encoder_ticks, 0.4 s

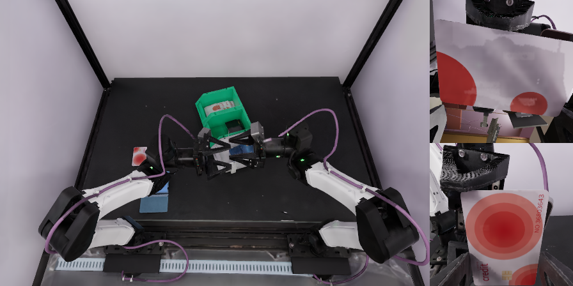R joints 27 74 37 32 -63 -3, 225 -20 276, 0 100 -4, 100 0 -2, 53. L joints -35 71 31 46 54 -104, 189 0 289, 0 -100 6, 18 6 98, 86. Camera -170 11 970, 51 3 -86, 2 -100 -2
2359,2889,2471,2415,1334,2012,53,1648,2861,2399,2568,2665,862,86

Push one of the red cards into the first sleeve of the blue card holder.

2359,2889,2471,2415,1335,2012,52,1661,2872,2405,2573,2661,946,86
